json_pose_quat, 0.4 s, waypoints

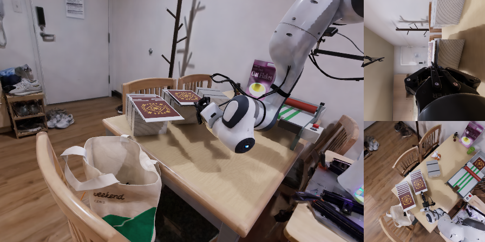R 638 152 148, 92 -40 0, 0 0 -100, 4. Camera 152 821 439, 58 -70 -42, -71 -68 15
{"arm": {"position": [0.638, 0.152, 0.148], "rotation": [0.386, -0.389, 0.591, -0.591], "gripper": 0.004}}

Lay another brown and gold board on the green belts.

{"arm": {"position": [0.631, 0.148, 0.158], "rotation": [0.387, -0.390, 0.590, -0.592], "gripper": 0.000}}
